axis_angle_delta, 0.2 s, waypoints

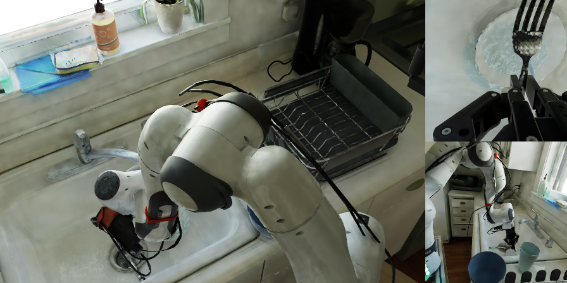R 557 -28 -80, 7 -41 -91, 99 -6 11, 13. Camera -56 425 1071, 44 -51 -74, -76 -65 0

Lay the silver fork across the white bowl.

position: 1.1 0.0 -1.1; rotation: 0.92 0.05 -0.39 1.2; gripper: 0.0
